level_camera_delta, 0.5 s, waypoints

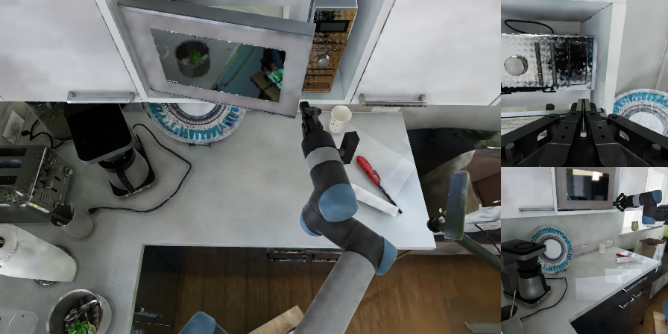R 141 660 507, -15 14 98, 2 99 -14, 1. Camera 1220, 0 89 46, 100 0 0

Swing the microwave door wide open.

R487500471500496500499
